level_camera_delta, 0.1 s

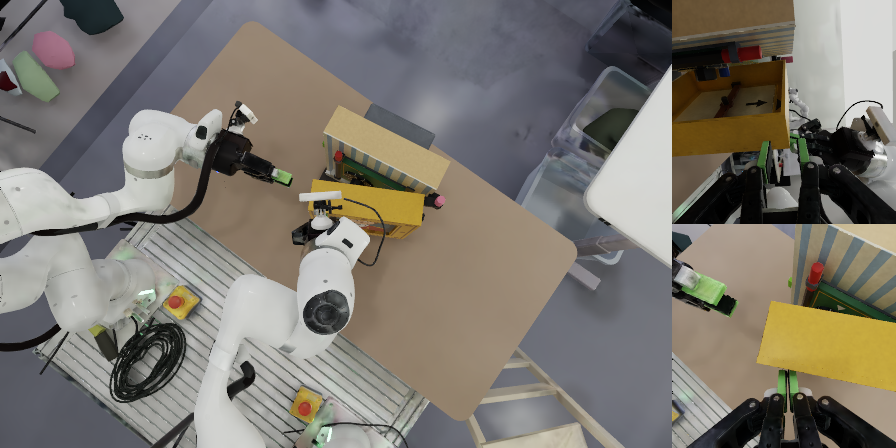R -31 947 139, -4 85 53, 100 0 9, 0. L -112 940 227, 93 2 -36, 1 -100 -1, 27. Camera 1267, 0 99 14, 100 0 0

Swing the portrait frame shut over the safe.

R499501526503500500501 L500500500500500500499
